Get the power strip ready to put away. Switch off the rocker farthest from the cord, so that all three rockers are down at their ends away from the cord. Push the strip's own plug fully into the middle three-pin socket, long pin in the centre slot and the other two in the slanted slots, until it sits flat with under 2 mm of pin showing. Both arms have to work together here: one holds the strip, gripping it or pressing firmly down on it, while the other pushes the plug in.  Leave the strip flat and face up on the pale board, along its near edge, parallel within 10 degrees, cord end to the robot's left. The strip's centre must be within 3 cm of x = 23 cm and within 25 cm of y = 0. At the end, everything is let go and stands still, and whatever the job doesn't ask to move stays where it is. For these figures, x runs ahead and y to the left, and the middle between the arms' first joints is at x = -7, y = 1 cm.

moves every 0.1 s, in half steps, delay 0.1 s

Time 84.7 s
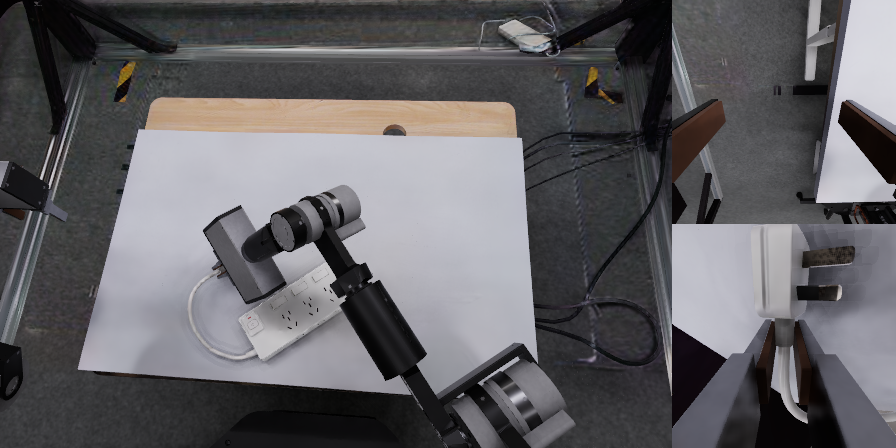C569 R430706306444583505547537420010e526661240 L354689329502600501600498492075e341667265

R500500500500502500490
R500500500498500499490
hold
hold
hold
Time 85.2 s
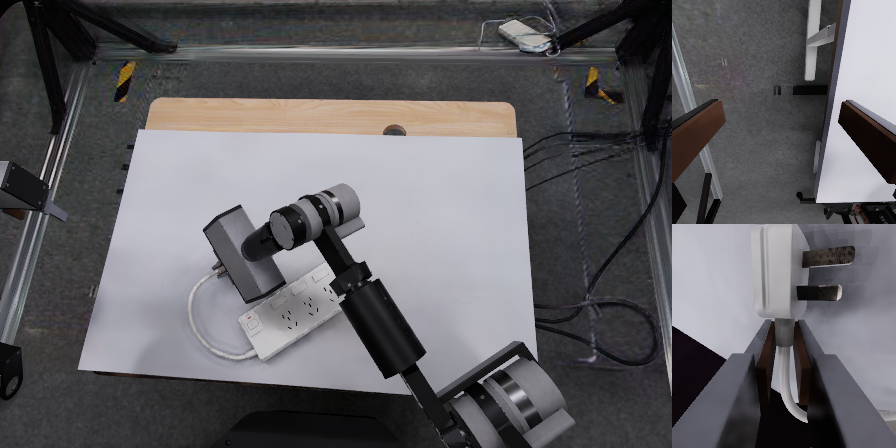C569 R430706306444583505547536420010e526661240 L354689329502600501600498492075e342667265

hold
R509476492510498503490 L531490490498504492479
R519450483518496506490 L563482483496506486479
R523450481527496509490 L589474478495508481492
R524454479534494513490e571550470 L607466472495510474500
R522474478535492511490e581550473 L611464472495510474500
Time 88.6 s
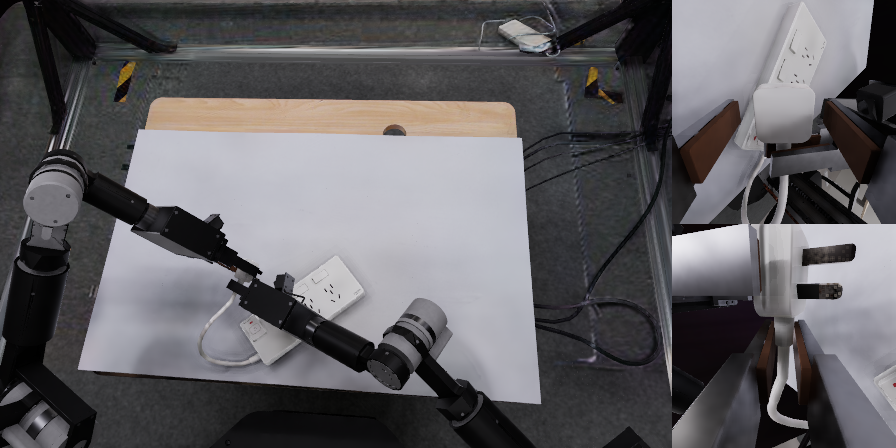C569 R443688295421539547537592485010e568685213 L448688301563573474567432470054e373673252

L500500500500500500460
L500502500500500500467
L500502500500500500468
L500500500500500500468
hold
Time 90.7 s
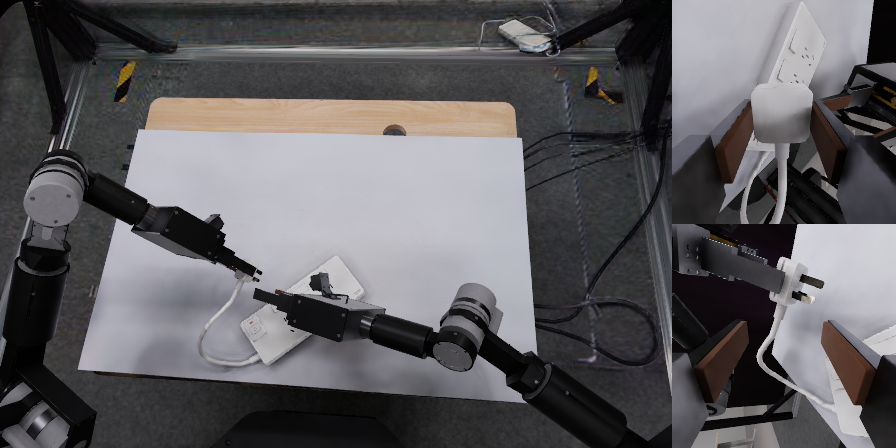C569 R458685291410531530538590522047e598676228 L448688301563573474567432470034e373673252

R560524532554444490500e503498502
R562518529561436494500e483504506
R567514532565430496500
R566512534565430496500
R560512535560436496500e456476560
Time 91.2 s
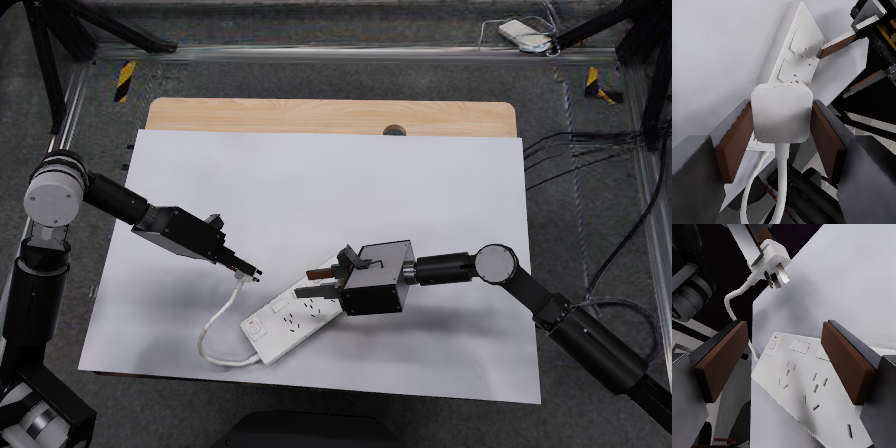C569 R473691296406533496518563576047e603668241 L448688301563573474567432470034e373673252

R549512531552446493500e449478556
R546514529550448494500
R528526519550446494500
R511536509551446492500
R494540499542456492500e436490527
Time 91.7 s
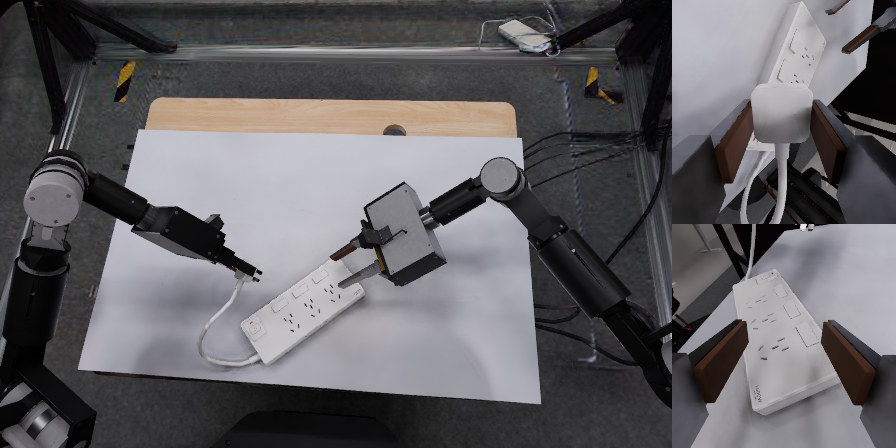C569 R485698302420549466470516594047e592659257 L448688301563573474567432470034e373673252

R480540491534464494500e430506508
R482520492516482500500
R496502500
hold
hold
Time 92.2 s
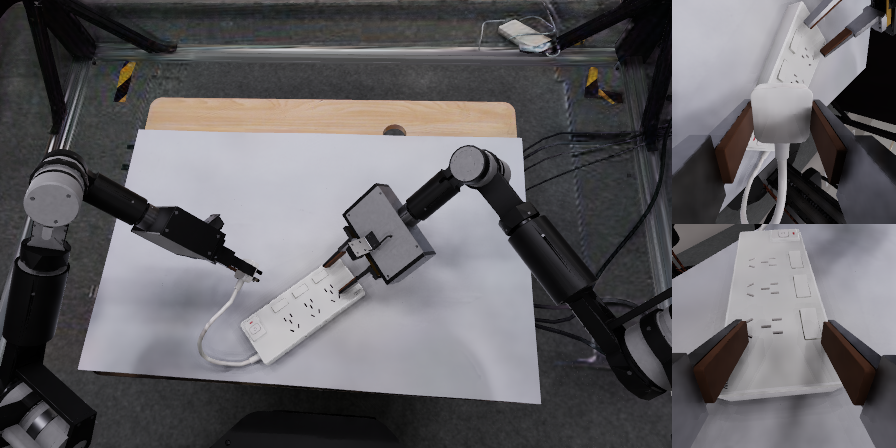C569 R483704301430559460451500587047e582657261 L448688301563573474567432470034e373673252

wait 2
R500502500
R500504500
R500504500
R500504500
R500504500
R500504500
R500506500
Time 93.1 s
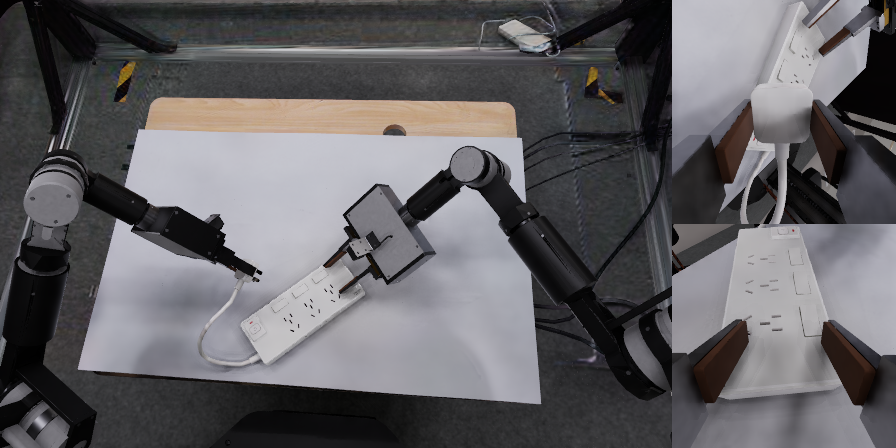C569 R483705301430559460451500587047e582657261 L448688301563573474567432470034e373673252

R499504497
R499502497
R500504500
R500504500
R500504500
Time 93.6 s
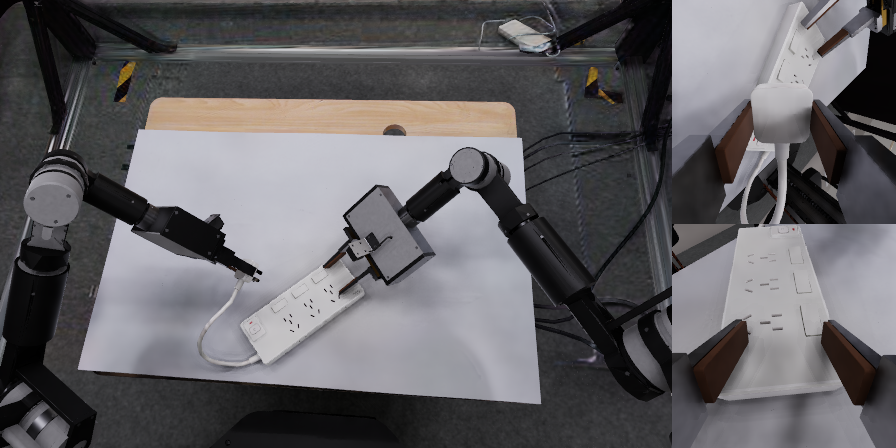C569 R482705301429558460451500587047e582658261 L448688301563573474567432470034e373673252

R500504500
R500504500
R502504501
R503504499
hold
R500504500
R500504500
R503504499 L514504492498482515490
R503504499 L530510485496464530490
R500504500 L536508482496460530490e513502494
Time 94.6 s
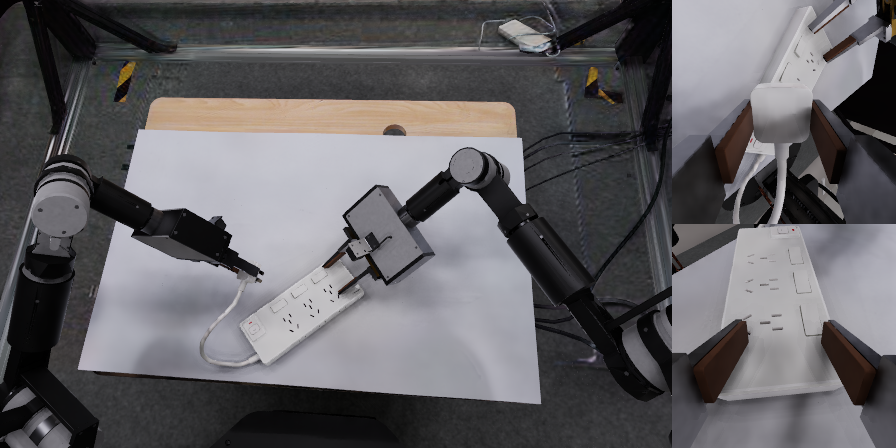C569 R482705301429558460451500587047e581658261 L450689300559578480575438478034e376673251

R500504500 L536508482496460530490e506498506
R503504499 L532512481497462533490
R503504499 L536508482496462530490
R500504500 L536508482496460530490e539478516
R500504500 L536506482497460533490e535472527
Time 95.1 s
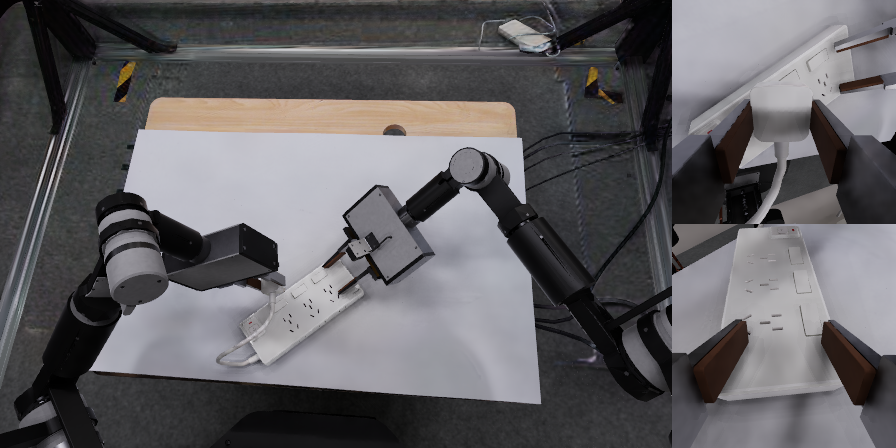C569 R482705301429558460451500587047e581658261 L459691295537593496592464515034e386671250

R503504499 L531506486497462533490
R503504499 L535506483496462530490
R500504500 L539514481496462530490e535454548
R502504501 L539522481497464529490e518440573
R503504499 L529526489501478519490
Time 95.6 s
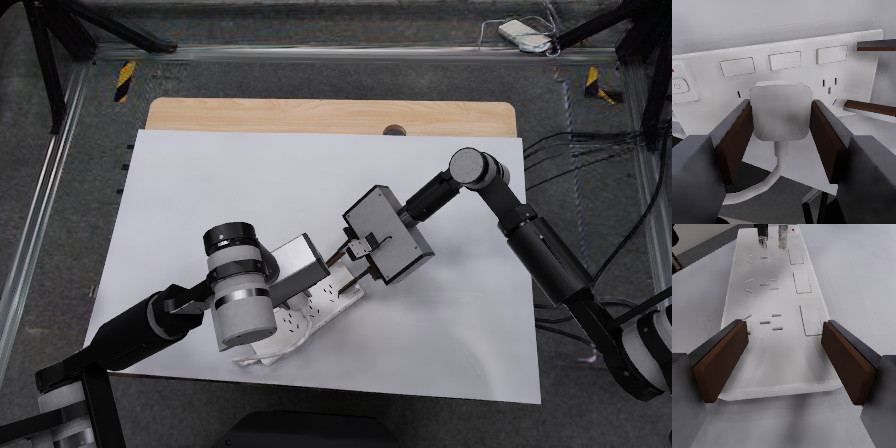C569 R482705301429558460451500587047e581658261 L469695290507600500586494550034e397662257

R501504498 L523530492501490510490
R502504501 L512516495
R502504501
R501504498
R501504498
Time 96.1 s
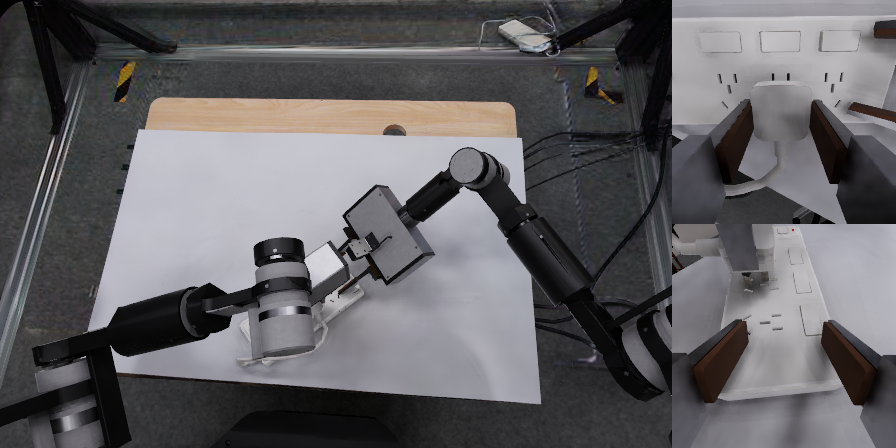C569 R482705301429558460451500587047e581658261 L473700288500600500582500557034e399656264

R502504501
R502504501
R501504498
R501504498
R502504501 L499500497
R502504501 L500502496502498501490
R501504498 L502504497
R501504498 L501504498
R502504501 L500504500
R502504501 L498504499
R501504498 L498504499
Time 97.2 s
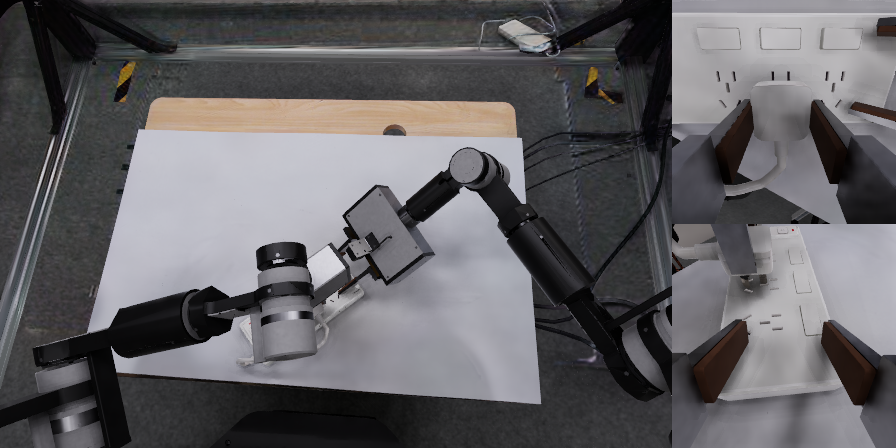C569 R482705301429558460451500587047e581658261 L473701288499600501582500558034e399656264

R501504498 L500504500
R502504501 L500504500
R502504501 L500504500
R501504498 L499504497
L499506497
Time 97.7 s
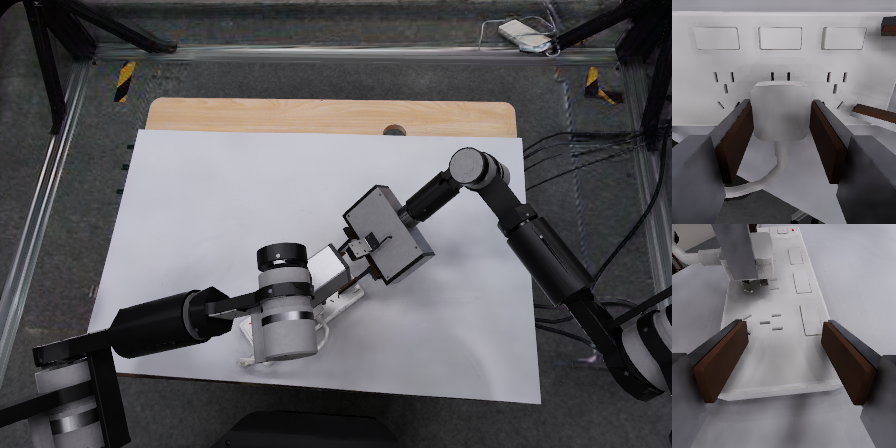C569 R482705301429558460451500587047e581658261 L473701288499600501582500558034e399656264

R502504501 L500508500
R502504501 L500508500
R501504498 L498510499e502510485
L498510499e502510485
R502504501 L501508498
